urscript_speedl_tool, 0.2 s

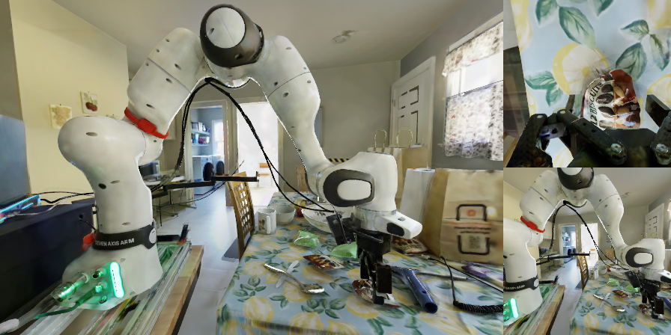R 289 357 469, -1 100 0, 21 1 98, 88. Camera 373, 0 8 100, 100 3 0

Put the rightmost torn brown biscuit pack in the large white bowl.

speedl(in_tool([-0.003, 0.000, 0.003, 0.00, 0.00, 0.00]), a=5)
rq_move(0)
